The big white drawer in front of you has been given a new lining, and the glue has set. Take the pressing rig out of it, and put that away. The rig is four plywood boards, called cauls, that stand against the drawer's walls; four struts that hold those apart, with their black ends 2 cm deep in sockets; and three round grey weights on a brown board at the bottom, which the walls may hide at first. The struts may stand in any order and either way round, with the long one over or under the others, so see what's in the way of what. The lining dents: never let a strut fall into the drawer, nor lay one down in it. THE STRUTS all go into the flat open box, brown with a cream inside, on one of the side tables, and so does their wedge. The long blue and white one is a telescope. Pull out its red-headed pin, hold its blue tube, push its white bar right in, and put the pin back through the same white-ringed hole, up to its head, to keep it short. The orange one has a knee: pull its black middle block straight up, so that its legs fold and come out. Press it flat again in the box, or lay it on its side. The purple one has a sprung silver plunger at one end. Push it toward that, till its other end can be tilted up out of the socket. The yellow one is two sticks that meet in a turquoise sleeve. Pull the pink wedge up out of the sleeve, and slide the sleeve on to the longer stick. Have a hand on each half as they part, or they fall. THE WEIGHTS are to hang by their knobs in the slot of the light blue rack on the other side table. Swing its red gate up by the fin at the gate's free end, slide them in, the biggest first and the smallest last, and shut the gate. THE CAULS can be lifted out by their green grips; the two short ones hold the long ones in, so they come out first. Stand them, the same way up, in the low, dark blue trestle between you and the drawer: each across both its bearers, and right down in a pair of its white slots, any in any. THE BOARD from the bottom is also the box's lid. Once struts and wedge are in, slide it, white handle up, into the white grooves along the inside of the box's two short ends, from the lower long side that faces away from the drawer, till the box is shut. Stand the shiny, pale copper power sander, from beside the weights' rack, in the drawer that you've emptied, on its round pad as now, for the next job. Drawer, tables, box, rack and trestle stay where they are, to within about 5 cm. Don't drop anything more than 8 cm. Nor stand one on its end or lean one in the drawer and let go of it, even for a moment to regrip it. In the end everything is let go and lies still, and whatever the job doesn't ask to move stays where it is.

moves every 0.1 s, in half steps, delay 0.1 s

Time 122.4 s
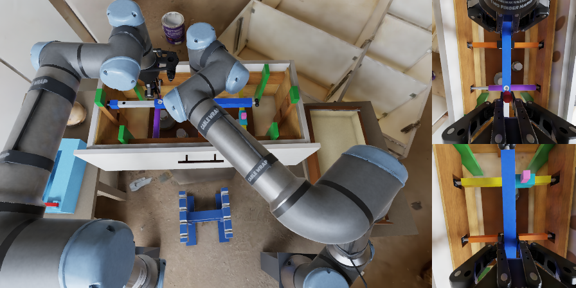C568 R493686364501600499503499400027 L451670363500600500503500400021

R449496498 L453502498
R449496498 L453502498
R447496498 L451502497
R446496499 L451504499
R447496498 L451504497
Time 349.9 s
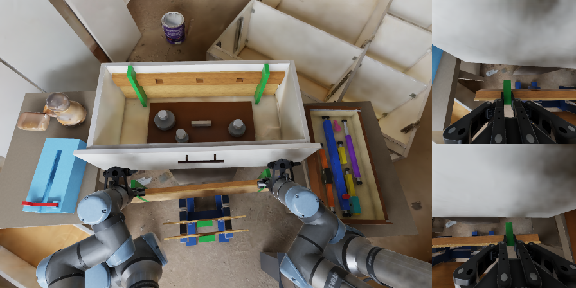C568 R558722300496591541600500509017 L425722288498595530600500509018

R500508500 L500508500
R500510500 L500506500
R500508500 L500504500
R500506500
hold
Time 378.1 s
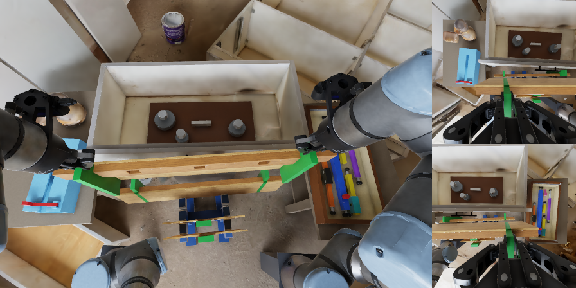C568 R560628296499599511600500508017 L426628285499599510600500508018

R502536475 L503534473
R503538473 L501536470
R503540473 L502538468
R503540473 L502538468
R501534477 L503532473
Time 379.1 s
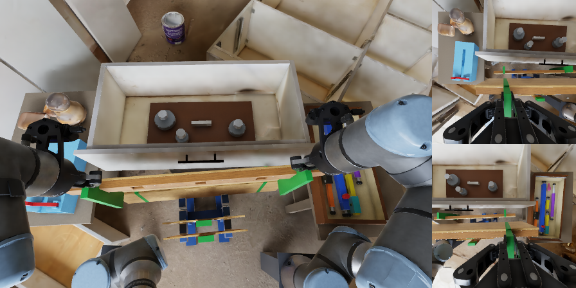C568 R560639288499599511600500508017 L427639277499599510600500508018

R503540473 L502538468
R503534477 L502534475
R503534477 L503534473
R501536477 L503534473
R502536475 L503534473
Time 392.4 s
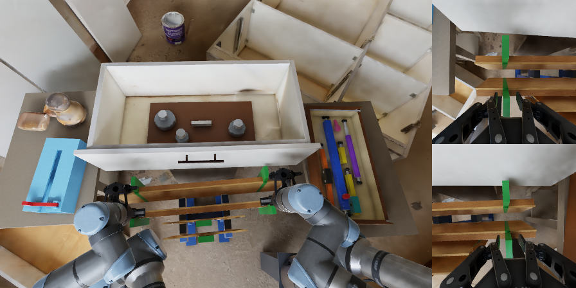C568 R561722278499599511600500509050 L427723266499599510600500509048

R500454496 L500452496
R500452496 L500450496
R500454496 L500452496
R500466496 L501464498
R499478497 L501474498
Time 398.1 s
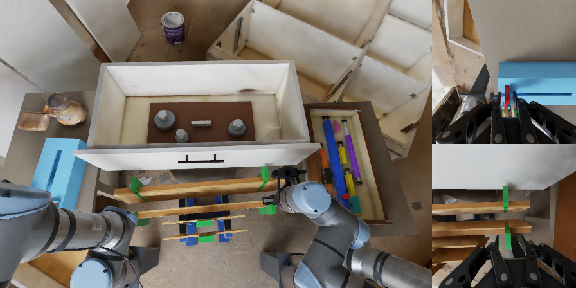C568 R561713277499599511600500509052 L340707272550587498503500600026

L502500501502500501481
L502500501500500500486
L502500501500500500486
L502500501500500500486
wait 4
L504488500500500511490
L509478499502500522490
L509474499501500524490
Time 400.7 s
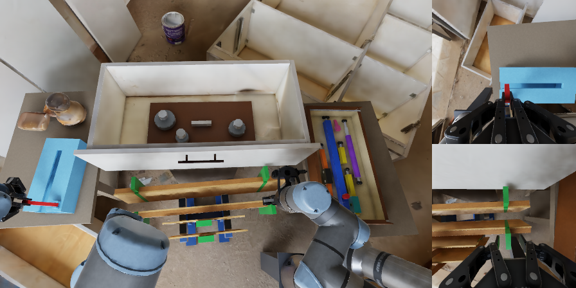C568 R561713277499599511600500509052 L349694272494600500502500600014

L533482499500500537490
L535484499501500539490
L531488498501500535490
L535488499500500537490
L538488498501500539490
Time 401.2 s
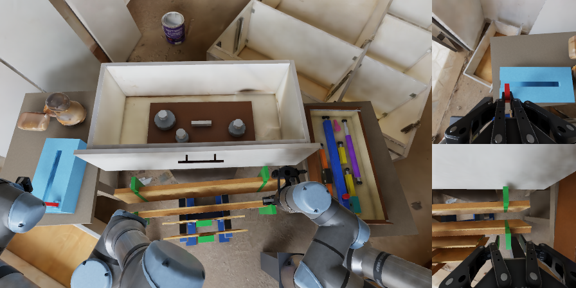C568 R561713277499599511600500509052 L353691272475597500502500600014

L533490499501500533490
L535494499500502537490
L538496498501502539490
L533498499501500535490
L538500498502500538490
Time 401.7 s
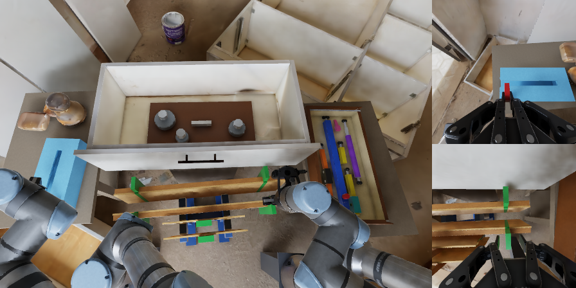C568 R561713277499599511600500509052 L359690272457590501502500600014

L539500499501500539490
L535500499501500535490
L537504500500500537490
L538508498501500539490
L533508499501500535490
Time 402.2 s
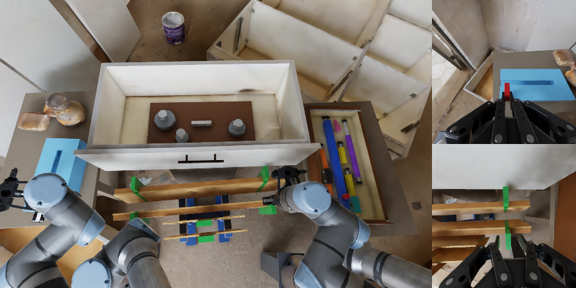C568 R561713277499599511600500509052 L364690272440580501502501600014

L533510499502500538490
L533510499502500538490
L533510499501500535490
L524508499500502526514
L515506500499502517510
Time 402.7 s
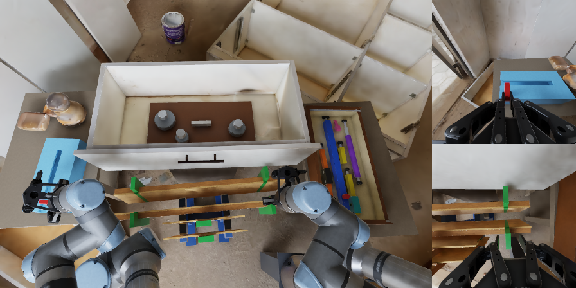C568 R561713277499599511600500509052 L369691272427568501502500600014

L509502499500500511510
L504500500500500504510
L502500501499500502506
hold
hold
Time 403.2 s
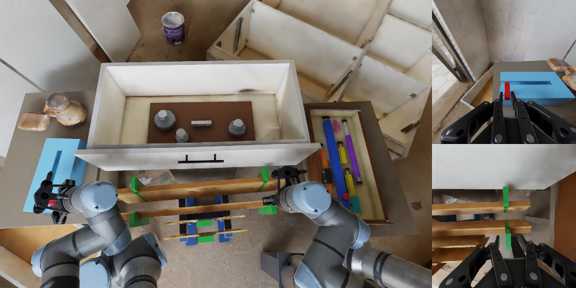C568 R561713277499599511600500509052 L371692272422563502502500600024

hold
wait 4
L509492499
L518484499
L527476498
L533472499
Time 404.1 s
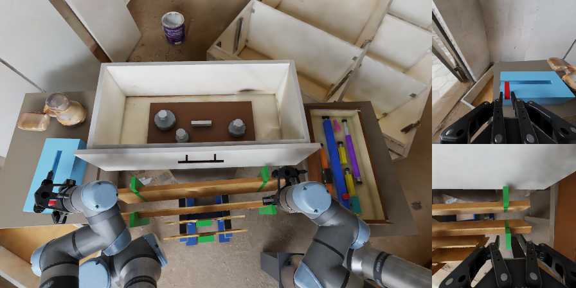C568 R561713277499599511600500509052 L371692272422563501502501600024

L538470498502500501540
L539468499502500501540
L539468499502500501540
L530474500502500501540
L520482499500500500529
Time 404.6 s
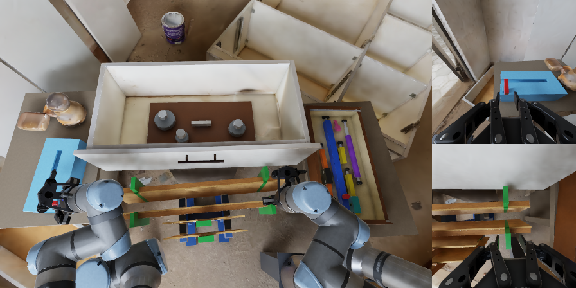C568 R561713277499599511600500509052 L377687272422563501502501600044

L512490498500500500514
L504494500
hold
hold
hold
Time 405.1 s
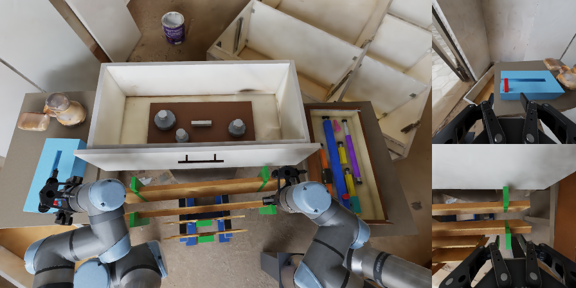C568 R561713277499599511600500509052 L379686272422563501502501600066

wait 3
L502494510498502499500
L510476534492512492500
L520450571482524486500
L534424611473538476500
L550400646465550470500
L565386668459558463500
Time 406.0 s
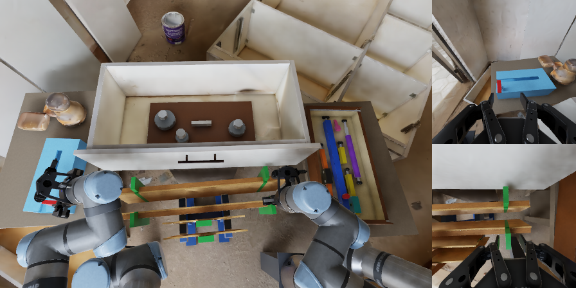C568 R561713277499599511600500509052 L381680279426567504511506599066

L576380677457564463500
L582384668459562463500
L578398647464556468500
L563422610471544475500
L544450572481530483500
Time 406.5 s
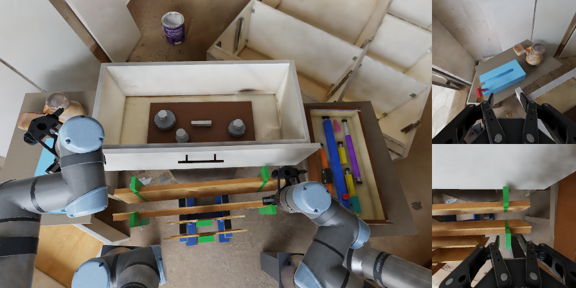C568 R561713277499599511600500509052 L391663304441580509542521588066

L526472541489518489500
L515488521494510493500
L508496512497506497500
L504500506
hold
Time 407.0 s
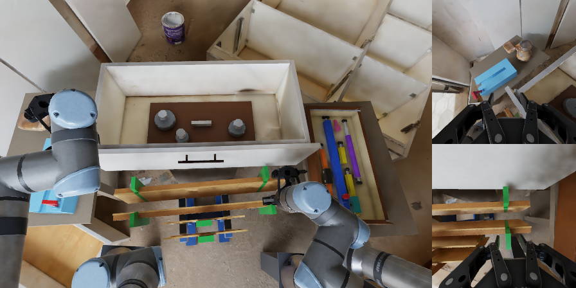C568 R561713277499599511600500509052 L395658310447584510552523582066

hold
hold
hold
L504506510499502497500
L523520540492514492500
L549544585483530482500
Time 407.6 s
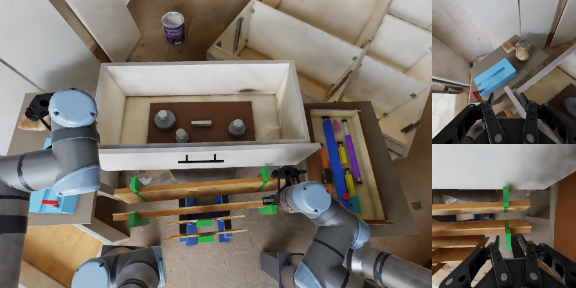C568 R561713277499599511600500509052 L396658311448585510553523581066

L582574636474550474500
L619606679467568465500
L602592651474558470500
L629616670470568464500
L653640680469576459500
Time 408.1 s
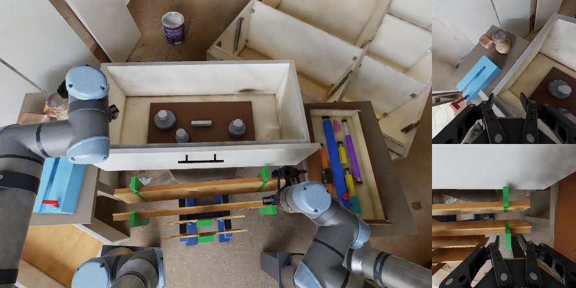C568 R561713277499599511600500509052 L407669330462592510574524562066

L627616643474562468500
L648638650474570463500
L660652646475572461500
L629622612481556468500
L635630608483556469500
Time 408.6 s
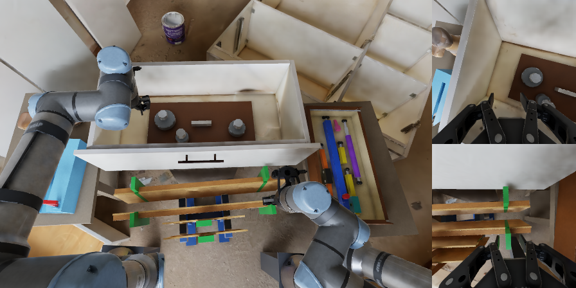C568 R561713277499599511600500509052 L429689354483598506595514528066

L623620590486550470500
L603602571488542476500
L573574548492530484500
L544546529496518490500
L524524514498510495500
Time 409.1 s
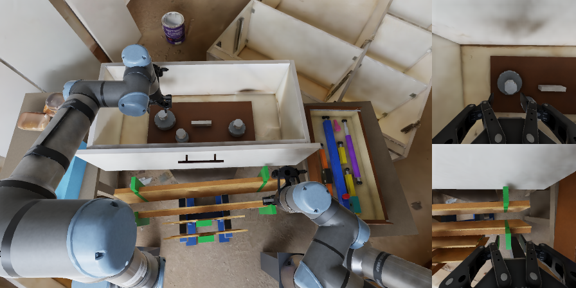C568 R561713277499599511600500509052 L445705366498600501600502504066

L512510507
L505504504
hold
hold
hold
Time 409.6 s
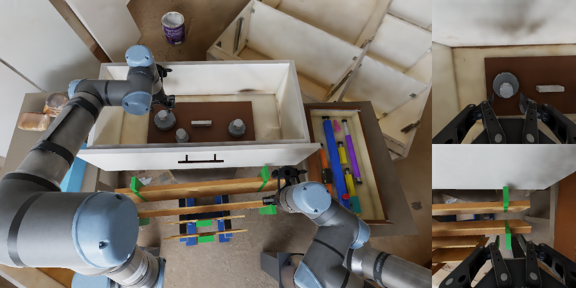C568 R561713277499599511600500509052 L448707368500600500600500500066

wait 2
L500510500
L501520498
L501528498
L502534496
L501536498
L501534498
L499532497
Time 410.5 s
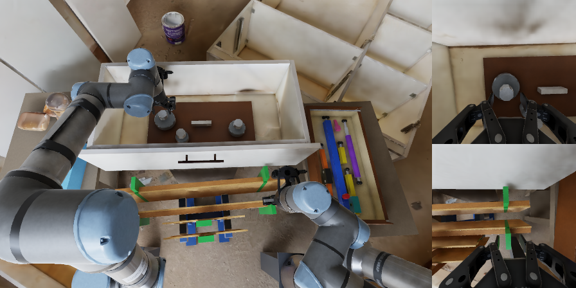C568 R561713277499599511600500509052 L448710368500600500600500500066

L499530497
L499528497
L499526497
L499520497
L499514497500498500460
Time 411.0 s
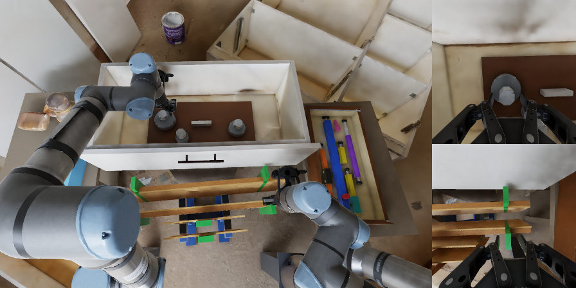C568 R561713277499599511600500509052 L448715368500600500600500500066

L499508497500498500460
L499506497500498500460
L499504497
L499502497498500499460
L501502498498500499462
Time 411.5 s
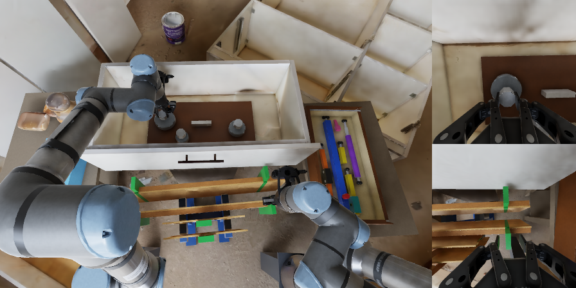C568 R561713277499599511600500509052 L448716368500600501600500501038

L501502498498500499463
L501502498498500499463
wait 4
L501490498
L501478498
L501466498
L500462500
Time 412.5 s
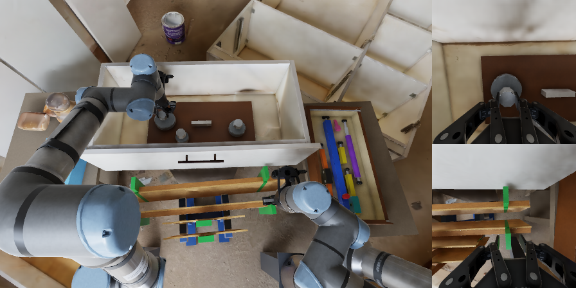C568 R561713277499599511600500509052 L448716368500600500600500501038

L500464504
L500472504
L500480504
L500486504
L498488504
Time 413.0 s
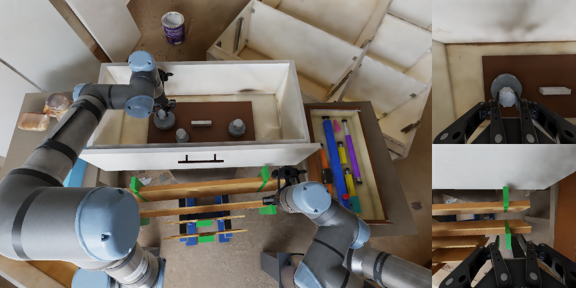C568 R561713277499599511600500509052 L448713367500600499600500501038

L498490504
L499492502
L499496502
hold
hold
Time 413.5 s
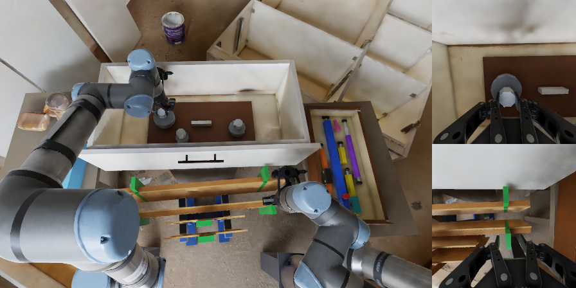C568 R561713277499599511600500509052 L448711368500600500600500501038

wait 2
L495488502
L476452510500496500490
L452396517500492500490
L425332519500486500490
L402274511500480500490
L418308505500484500490
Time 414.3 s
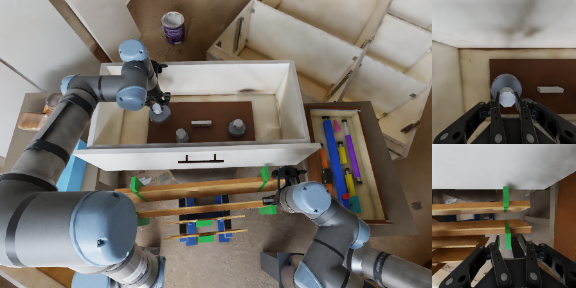C568 R561713277499599511600500509052 L443701370500600500600500504038

L410282489500482500490
L407272468500480500490
L405260452500480500490
L427310457500484500490
L436332450500486500490
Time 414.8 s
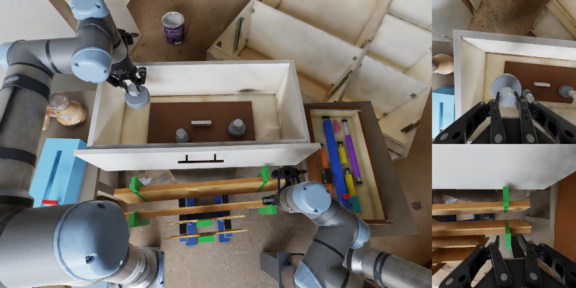C568 R561713277499599511600500509052 L429667368500600500599500514038

L455374457500490500490
L470414468500492500490
L481446479
L490472487
L496486494
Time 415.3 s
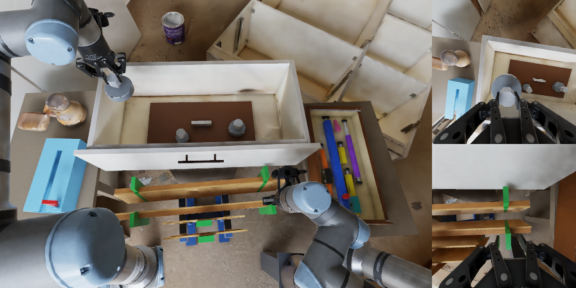C568 R561713277499599511600500509052 L422649362500600500598500519038

L499494497
L501496498
hold
hold
hold
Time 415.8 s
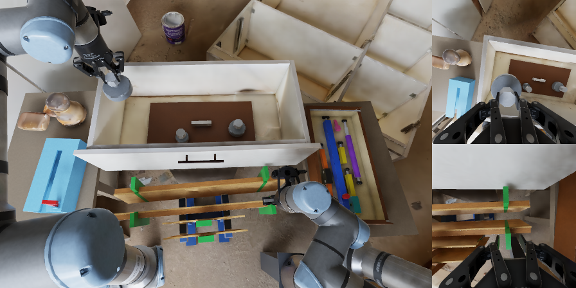C568 R561713277499599511600500509052 L422648362500600500598500519038

L491502496
L463506489500492500490
L421512472500484500490
L371520451500472500490
L324530423500460500490
L285540392500448500490
L325534406500458500490
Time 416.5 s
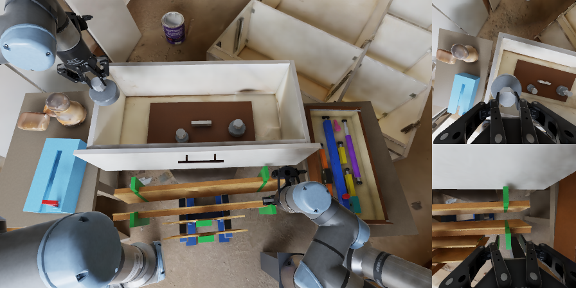C568 R561713277499599511600500509052 L408649356500600500595500530038

L308544377500450500490
L299554348500442500490
L339546371500454500490
L326558335500444500490
L327572305500436500490
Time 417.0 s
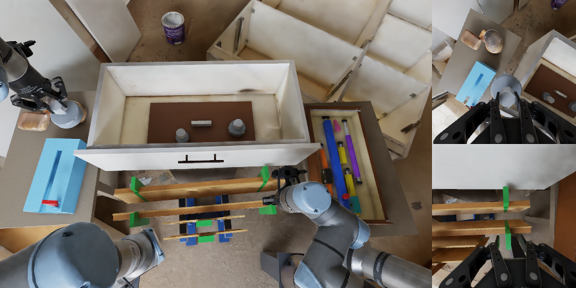C568 R561713277499599511600500509052 L379655338500600500584500554038

L364560338500448500490
L364576305500440500490
L378588283500434500490
L407574323498446499490
L418588301498440499490
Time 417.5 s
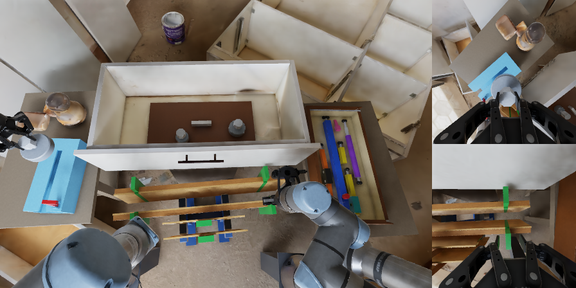C568 R561713277499599511600500509052 L356665310500600500564500577038

L433598290498436499490
L448612275500430500490
L466592321500444500490
L481596327500444500490
L495596340500446500490
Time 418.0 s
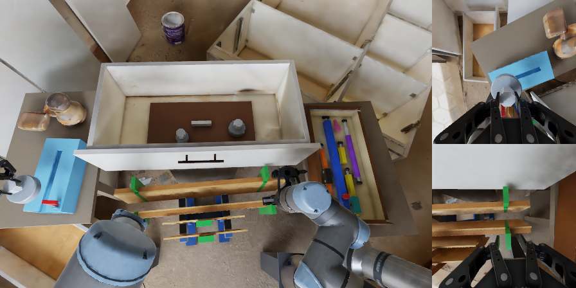C568 R561713277499599511600500509052 L346679280500600500536500593038

L503598346500446500490
L511594359500448500490
L515584385500456500490
L513564417500468500490
L511544446500478500490
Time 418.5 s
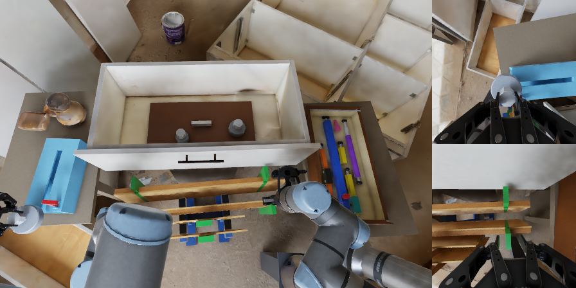C568 R561713277499599511600500509052 L347692258500600500510500600038

L506526470501488498490
L504516484501494498490
L503510493
L502506496
L501506498
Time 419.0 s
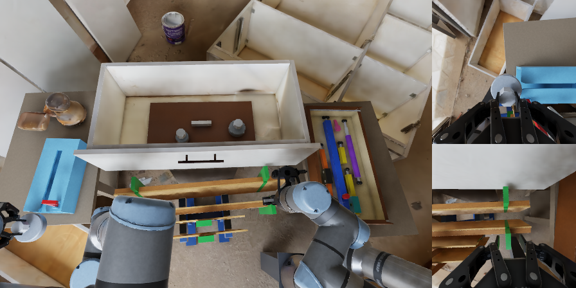C568 R561713277499599511600500509052 L348696253500600500502500600038

L500504500
hold
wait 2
L497526501
L499574502
L502598501
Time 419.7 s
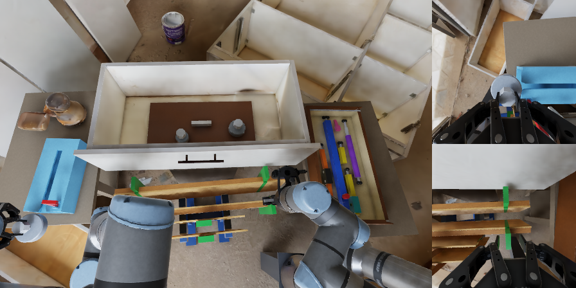C568 R561713277499599511600500509052 L347697253500600500502500600038

L502586501
L503560499
L502534501
L502516501
L500508500
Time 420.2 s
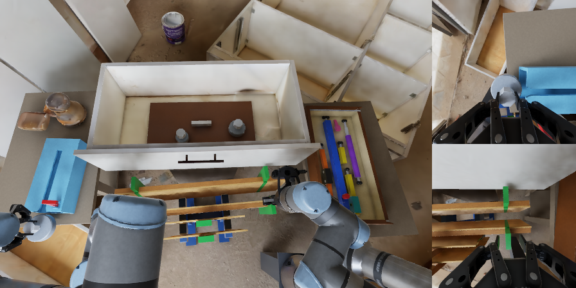C568 R561713277499599511600500509052 L348708253500600500502500600038

hold
hold
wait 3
L502498512
L503498525
L502498531
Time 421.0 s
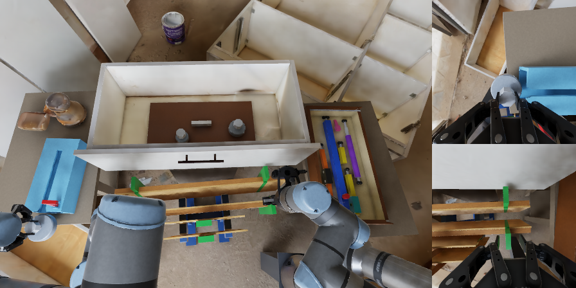C568 R561713277499599511600500509052 L348709253500600500503500600038

L501496539
L501496544
L501496544
L501498546
L500498548
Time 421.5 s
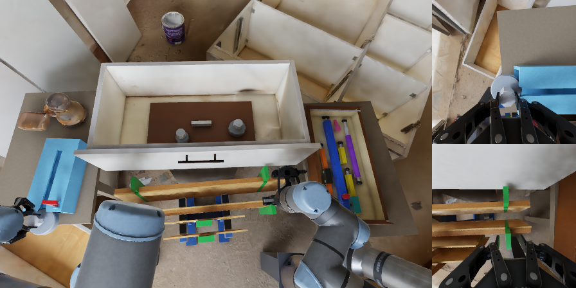C568 R561713277499599511600500509052 L348709258501600500503500600038

L499498549
L499498549
L499498549
L499498549
L498498551
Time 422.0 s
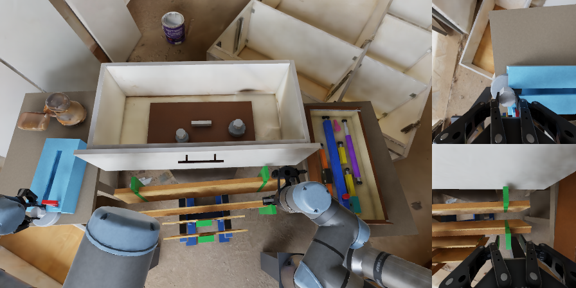C568 R561713277499599511600500509052 L349709266500600500503500600038

L499498549
L499498549
L499498549
L498498551
L498498551
